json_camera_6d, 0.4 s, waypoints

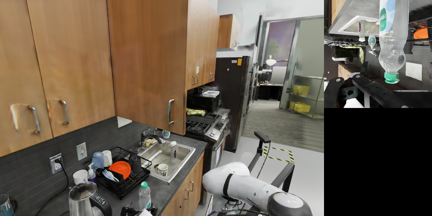R -91 441 733, 5 6 100, -100 0 5, 89. Camera 802, 0 -96 -27
{"arm": {"position": [-0.091, 0.441, 0.733], "rotation": [-0.006, 0.998, -0.057, -0.999, -0.003, 0.049], "gripper": 0.089}}

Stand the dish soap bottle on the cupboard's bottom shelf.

{"arm": {"position": [-0.089, 0.445, 0.817], "rotation": [-0.007, 0.999, -0.051, -0.999, -0.004, 0.045], "gripper": 0.088}}
